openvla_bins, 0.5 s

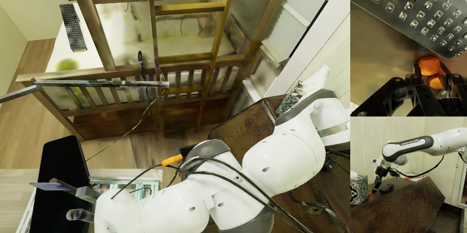R 580 69 770, 14 23 96, -93 -31 21, 30. Camera 950, 0 -56 -83

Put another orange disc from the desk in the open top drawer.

123 108 99 128 128 130 0
